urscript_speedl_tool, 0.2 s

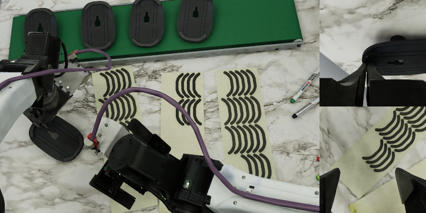R -134 747 183, -64 65 40, 53 0 85, 87. L -352 794 310, -26 95 17, 76 31 -57, 4. Camera 852, -9 92 38, 100 9 0

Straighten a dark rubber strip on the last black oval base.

speedl(in_tool([0.000, 0.000, 0.000, 0.00, 0.00, 0.00]), a=5) # right
rq_move(0) # right
speedl(in_tool([0.001, 0.000, -0.002, 0.00, 0.03, 0.02]), a=5) # left
rq_move(255) # left
